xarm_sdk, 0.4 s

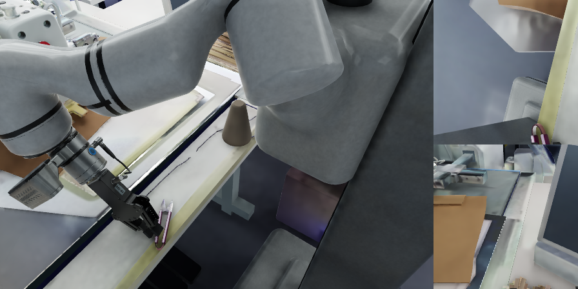R 425 -322 138, 78 22 -59, 25 -97 -3, 62. L 155 290 19, -68 -10 -73, 70 23 -68, 18. Camera -112 478 554, 39 -58 -72, -83 -56 0
right.set_servo_cartesian([424.8, -321.8, 137.7, -177.4, -54.0, 12.5])
right.set_gripper_position(850)
left.set_servo_cartesian([154.6, 290.1, 19.4, -136.9, -5.1, 103.5])
left.set_gripper_position(250)

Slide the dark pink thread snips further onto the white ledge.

left.set_servo_cartesian([154.3, 290.1, 28.2, -140.6, -4.7, 105.8])
left.set_gripper_position(119)
